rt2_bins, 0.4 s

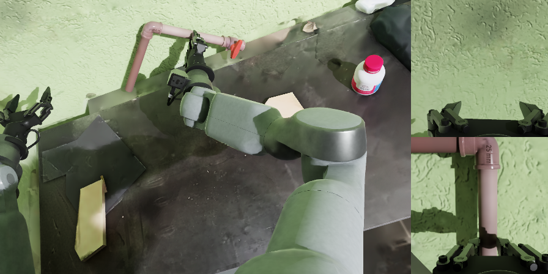R 767 -210 123, 96 -10 -26, 14 -62 77, 26. L 653 224 254, 96 -13 -25, -14 -99 0, 89. Camera 71 -239 854, 44 9 -89, -25 -94 -22

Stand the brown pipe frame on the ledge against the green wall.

0 128 128 123 128 128 128 255 128 128 128 128 128 128 0
